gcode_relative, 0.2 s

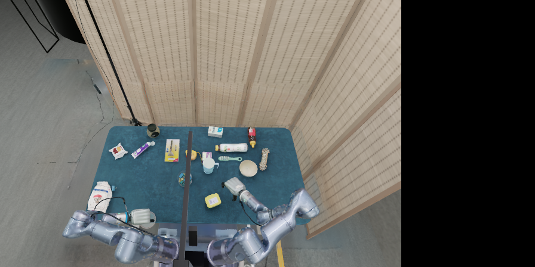R 310 -185 143, -28 37 -88, 79 61 0, 83, tips -32 80 125, -43 150 130, -41 81 83, -52 85 62, -65 76 51. L 170 293 22, 2 -1 -100, 21 -98 1, 31, tips -16 94 116, -4 122 144, 11 77 95, 23 85 78, 40 86 69. Camera -98 -38 1365, 56 2 -83, 3 -100 0

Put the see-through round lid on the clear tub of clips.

T1 G91 G1 X0.0 Y0.0 Z0.0 A0.0 B0.0 C0.0 S87.7
T2 G91 G1 X-9.3 Y-0.8 Z5.9 A0.5 B0.5 C-4.1 S75.2
T2 M100 (thumb) -0.3 -7.5 10.1
T2 M100 (index) -2.1 12.3 2.1
